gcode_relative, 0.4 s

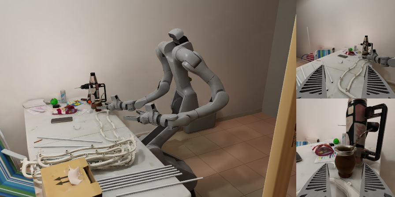R 311 -583 61, 64 -74 -21, -76 -65 1, 104. L 203 99 242, 55 -82 -14, -83 -56 0, 119. Base. Camera 580 1659 941, -28 -90 -34, -95 30 0

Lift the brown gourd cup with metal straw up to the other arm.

T1 G91 G1 X23.0 Y-27.0 Z-10.0 A-0.2 B0.1 C0.0 S104.1
M100 (base) 0.3 0.1 0.0
